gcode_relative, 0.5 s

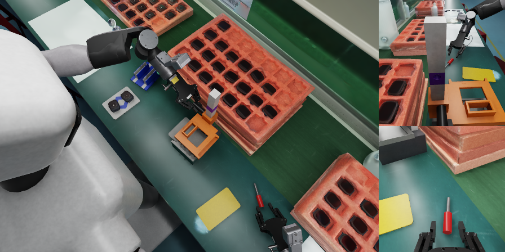R 329 -381 45, 39 76 -51, 89 -46 0, 38. L 375 29 166, 8 -86 -50, -100 -9 1, 18. Camera 142 -195 851, 23 26 -94, 75 -66 0

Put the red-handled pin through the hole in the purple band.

T1 G91 G1 X6.8 Y6.3 Z-19.6 A-0.1 B0.0 C-3.4 S37.5
T2 G91 G1 X0.0 Y-1.0 Z22.2 A-0.1 B-0.3 C-0.1 S0.0
